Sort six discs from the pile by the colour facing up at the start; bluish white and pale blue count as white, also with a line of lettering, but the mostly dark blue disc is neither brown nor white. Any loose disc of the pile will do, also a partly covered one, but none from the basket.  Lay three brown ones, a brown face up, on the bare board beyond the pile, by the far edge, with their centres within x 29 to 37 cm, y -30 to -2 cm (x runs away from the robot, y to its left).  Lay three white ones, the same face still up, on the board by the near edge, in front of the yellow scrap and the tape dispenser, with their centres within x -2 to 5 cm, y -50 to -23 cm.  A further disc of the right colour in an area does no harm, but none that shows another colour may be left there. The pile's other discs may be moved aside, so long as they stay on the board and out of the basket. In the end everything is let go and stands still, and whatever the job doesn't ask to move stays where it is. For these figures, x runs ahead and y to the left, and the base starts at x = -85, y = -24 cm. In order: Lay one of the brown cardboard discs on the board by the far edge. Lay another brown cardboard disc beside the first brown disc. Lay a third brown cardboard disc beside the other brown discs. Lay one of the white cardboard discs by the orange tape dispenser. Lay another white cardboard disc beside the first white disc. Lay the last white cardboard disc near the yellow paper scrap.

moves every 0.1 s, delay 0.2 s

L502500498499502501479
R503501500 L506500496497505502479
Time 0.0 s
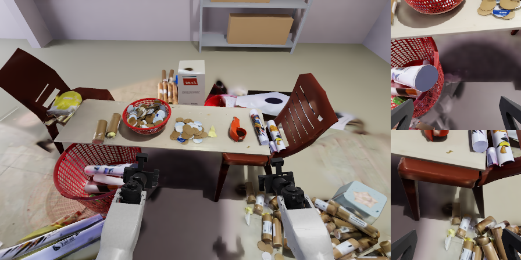C546 R581689361505563577599487505089e577656211 L444687365493561579599515497089e450656213 E500547

R502501500 L510499491494511505490
L514498487492516507500
L516497481489523511500
L517496478487527515500
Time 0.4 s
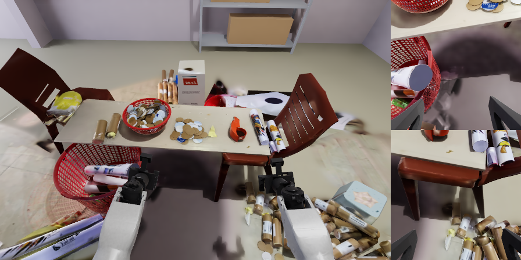C546 R581689361505563577599487505089e577656211 L450687362502566575596519481067e441655213 E500547

L523495474484534518500e414470525
L529493471481540520500e405458542
L530493467478545523500e401446559
L530494462475550526500e402434575
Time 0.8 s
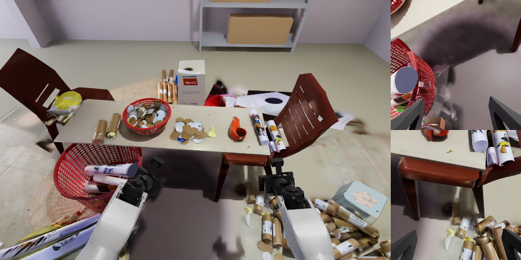C546 R581689361505563577599487505089e577656211 L459686355513577563583526451067e422649217 E500547

L527495460478555529500e408428580
L522496459481559532500e419425581
L516498458486564535500e430426578
L513501457489568536500e441429574
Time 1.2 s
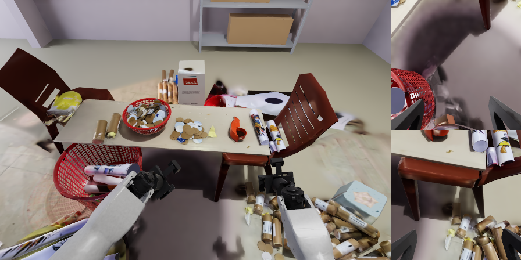C546 R581689361505563577599487505089e577656211 L470685350521585548559528424067e407641228 E500547

L511503456492572538500e453433571
L509504456494576539500e463438567
L507504458495579540500e473444565
L505505460497580541500e482450562
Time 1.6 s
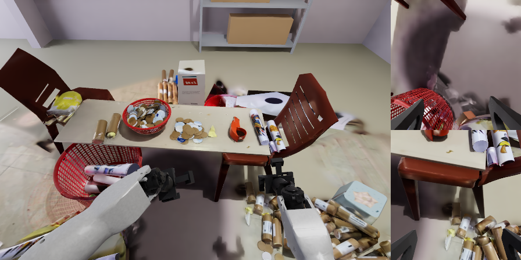C546 R581689361505563577599487505089e577656211 L481684342523592533510531406067e397629243 E500547

L504505462498582541500e491456559
L505504466500582540500e498463556
L506503470501581539500e505469552
L508501475502578536500e510474549
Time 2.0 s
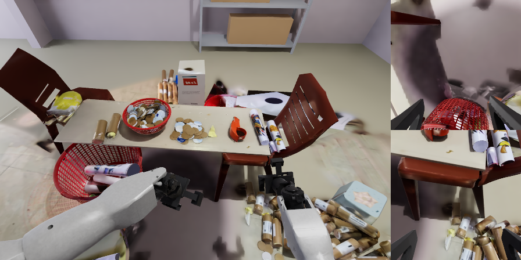C546 R581689361505563577599487505089e577656211 L487686333516597521450526417067e394621255 E500547

L510498481502570532500e514480543
L515496487503561526500e517486538
L519494493502546517500e517491529
L517493497501530510500
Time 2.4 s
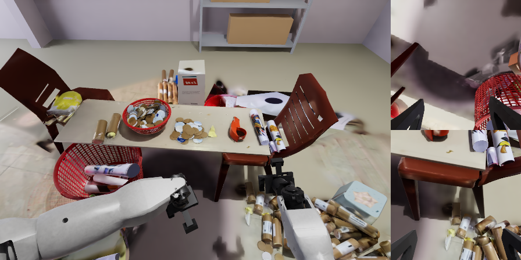C546 R581689361505563577599487505089e577656211 L488689324495599516402498478067e396615265 E500547

L510495500501514505500
L506497501501507503500
L504499500501504501500
L502500499
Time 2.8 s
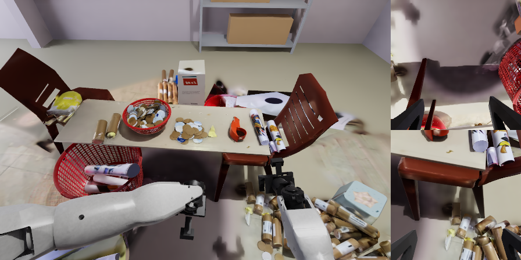C546 R581689361505563577599487505089e577656211 L493687322491598519401489506067e399613272 E500547

hold
hold
hold
hold
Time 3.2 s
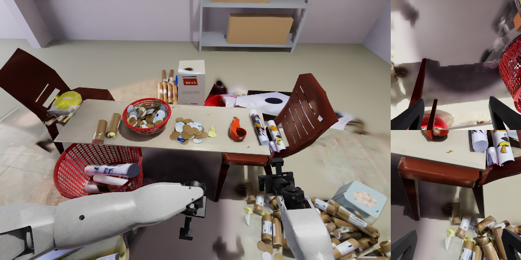C546 R581689361505563577599487505089e577656211 L493687322490598520401488509067e399613272 E500547

B505500500
B510500500
B515500499
B518500499
B519500500
B519500500
B519500500
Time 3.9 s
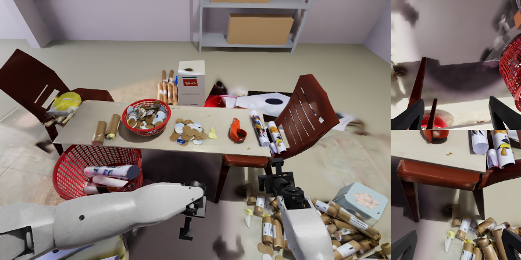C547 R583687358505563577599487504089e578654208 L495685320490598520401488509067e401611271 E500547

B519500500
B520500500
B520500500
B520500500
